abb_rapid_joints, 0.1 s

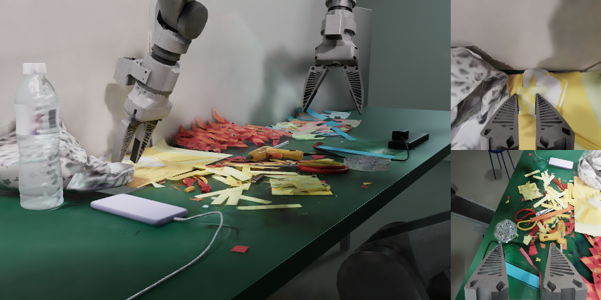R joints 40 -59 -122 -115 40 -26 57, 426 -108 119, -10 36 -93, 97 25 0, 119. L joints 4 26 57 -47 -88 58 31, 749 244 24, 46 1 -89, 3 -100 1, 47. Camera -28 1022 239, 55 -82 -18, -83 -55 0
T_ROB_R: MoveAbsJ [40.5,-58.6,-121.8,-115.5,39.9,-26.4,56.5], vmax, fine, tool0;
T_ROB_R: g_MoveTo 118.6;
T_ROB_L: MoveAbsJ [4.3,26.4,57.0,-46.7,-87.7,58.5,31.4], vmax, fine, tool0;
T_ROB_L: g_MoveTo 46.9;

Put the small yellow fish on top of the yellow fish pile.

T_ROB_R: g_MoveTo 119.9;
T_ROB_L: MoveAbsJ [6.1,29.5,53.2,-54.1,-92.5,61.3,38.6], vmax, fine, tool0;
T_ROB_L: g_MoveTo 43.0;
